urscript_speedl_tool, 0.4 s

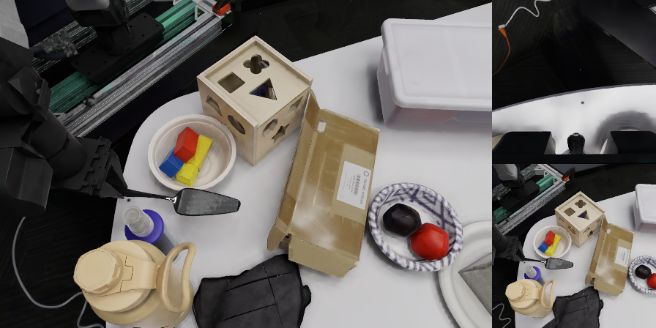R -195 488 203, 0 100 2, 17 -2 99, 14. Camera 582, 0 89 45, 100 0 0

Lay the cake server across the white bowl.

speedl(in_tool([0.001, -0.002, 0.002, 0.00, 0.00, 0.00]), a=5)
rq_move(255)
